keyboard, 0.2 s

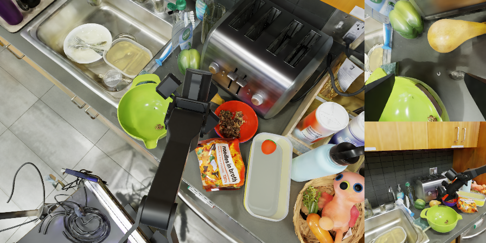R 1 622 301, -4 78 63, 71 46 -53, 86. Camera 742, -2 94 35, 100 2 0

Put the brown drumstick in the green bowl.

> d12 f2 w8 k1 e17 j9 x1
